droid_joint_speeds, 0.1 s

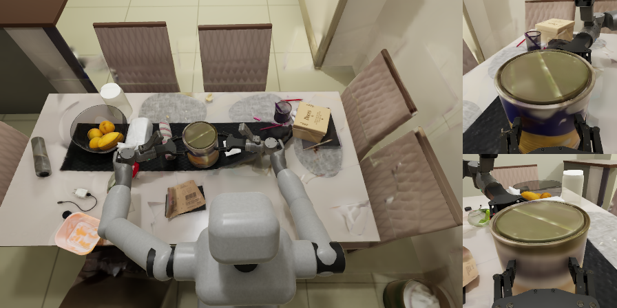R joints 48 2 -29 -30 19 -12 65, 568 86 154, 19 98 -8, 98 -20 -1, 72. L joints -44 50 48 -52 -52 -9 -69, 550 249 160, 39 -89 -24, -92 -40 -1, 72. Camera -87 35 1220, 48 -1 -88, -2 -100 0

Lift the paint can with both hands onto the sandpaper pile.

[-0.09, 0.05, -0.05, -0.23, -0.02, 0.05, -0.08, 0.09, -0.09, 0.12, 0.29, -0.12, -0.18, -0.14, 0.08, 0.09]
